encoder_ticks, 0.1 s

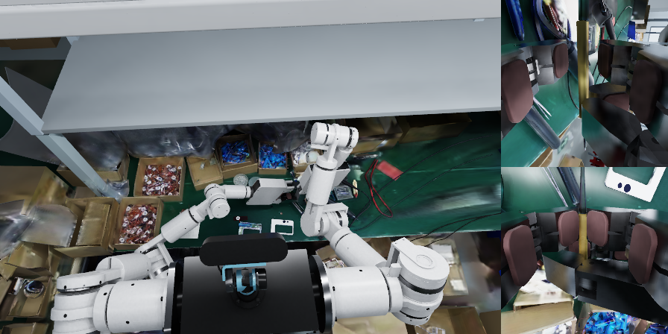R joints 151 -112 -76 -87 157 -145 -14, 420 -261 100, -2 18 -98, -11 98 18, 15. L joints -109 -100 150 -89 -36 45 -65, 470 -281 83, 13 -90 -42, 3 -41 91, 45. Camera -101 -11 1277, 52 -2 -86, -6 -100 -2
3768,770,1181,1058,3840,398,1888,15,805,908,3755,1032,1637,2563,1310,45

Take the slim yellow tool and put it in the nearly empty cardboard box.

3768,770,1181,1058,3840,398,1888,15,804,903,3756,1042,1636,2559,1315,45
